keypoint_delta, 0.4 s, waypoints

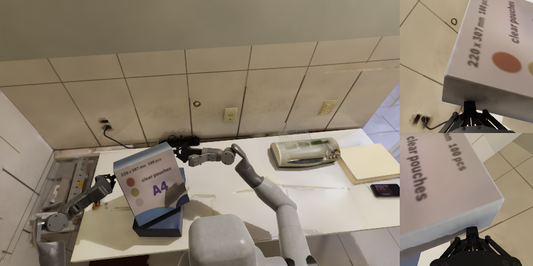R -146 769 568, -98 10 19, 3 -80 60, 0. L -384 770 447, 50 25 83, 53 67 -52, 0. Camera 1129, -2 75 66, 100 3 0

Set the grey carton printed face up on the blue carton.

R481504507500503498500503498 L503505518496503503496502502
